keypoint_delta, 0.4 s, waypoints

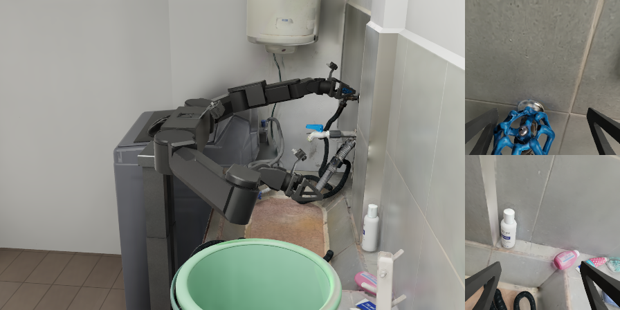R 247 611 1341, 93 34 -12, -3 -26 -96, 90. L 495 467 2088, 99 11 4, 5 -3 -100, 99. Base. Camera 834, 0 34 94, 100 0 0

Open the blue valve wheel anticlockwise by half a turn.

R500500500500501504500499496 L500503532459502431529497434 B500500501
